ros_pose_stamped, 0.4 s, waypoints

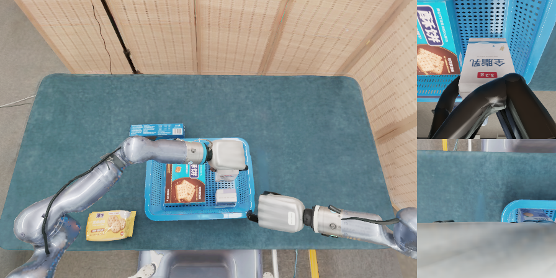R 294 -199 182, 0 -10 -99, -6 99 -10, 91, tips -25 76 134, -33 152 135, -34 78 85, -46 79 69, -62 78 62. L 414 -79 161, -33 -1 -94, 5 -100 0, 61, tips 23 88 123, 39 138 134, 37 79 83, 48 81 66, 63 82 57. Camera 230 -16 856, 38 -1 -93, 3 -100 2
right_pose: {position: {x: 0.2938, y: -0.1994, z: 0.1822}, orientation: {x: -0.032, y: 0.998, z: -0.052, w: 0.000}}
right_gripper: {position: 0.0913}
right_thumb: {thumb_x: -0.0253, thumb_y: 0.0763, thumb_z: 0.1338}
right_index: {index_x: -0.0325, index_y: 0.1521, index_z: 0.1349}
right_middle: {middle_x: -0.0344, middle_y: 0.0781, middle_z: 0.0854}
right_ring: {ring_x: -0.0465, ring_y: 0.0789, ring_z: 0.0694}
right_little: {little_x: -0.0619, little_y: 0.0783, little_z: 0.0619}
left_pose: {position: {x: 0.4139, y: -0.0789, z: 0.1612}, orientation: {x: 0.986, y: 0.027, z: -0.167, w: 0.003}}
left_gripper: {position: 0.0608}
left_thumb: {thumb_x: 0.0233, thumb_y: 0.0882, thumb_z: 0.1235}
left_index: {index_x: 0.0392, index_y: 0.1381, index_z: 0.1345}
left_middle: {middle_x: 0.0373, middle_y: 0.0789, middle_z: 0.0831}
left_ring: {ring_x: 0.0476, ring_y: 0.0811, ring_z: 0.0656}
left_little: {little_x: 0.0631, little_y: 0.0817, little_z: 0.0570}

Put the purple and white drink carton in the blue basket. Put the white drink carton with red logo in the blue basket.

right_pose: {position: {x: 0.2931, y: -0.2002, z: 0.1812}, orientation: {x: -0.038, y: 0.998, z: -0.052, w: 0.000}}
right_gripper: {position: 0.0985}
right_thumb: {thumb_x: -0.0252, thumb_y: 0.0770, thumb_z: 0.1334}
right_index: {index_x: -0.0326, index_y: 0.1512, index_z: 0.1351}
left_pose: {position: {x: 0.4107, y: -0.0793, z: 0.1219}, orientation: {x: 0.985, y: 0.028, z: -0.173, w: 0.004}}
left_gripper: {position: 0.0514}
left_thumb: {thumb_x: 0.0234, thumb_y: 0.0878, thumb_z: 0.1238}
left_index: {index_x: 0.0392, index_y: 0.1379, index_z: 0.1345}
